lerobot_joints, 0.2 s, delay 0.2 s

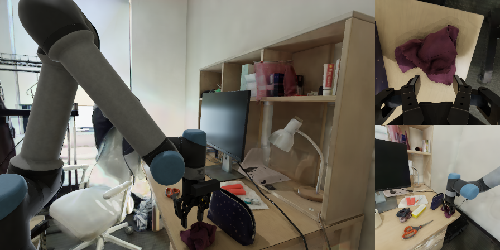R joints -200 -74 127 -143 -90 69, 474 -28 59, 0 0 -100, -100 -1 0, 52. Camera 155 -498 451, 52 84 -13, 85 -52 2
{"j1.pos": -199.8, "j2.pos": -73.8, "j3.pos": 126.5, "j4.pos": -142.7, "j5.pos": -90.0, "j6.pos": 69.4, "grip.pos": 61}

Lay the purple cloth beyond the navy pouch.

{"j1.pos": -201.1, "j2.pos": -73.9, "j3.pos": 126.9, "j4.pos": -143.0, "j5.pos": -90.0, "j6.pos": 56.7, "grip.pos": 85}
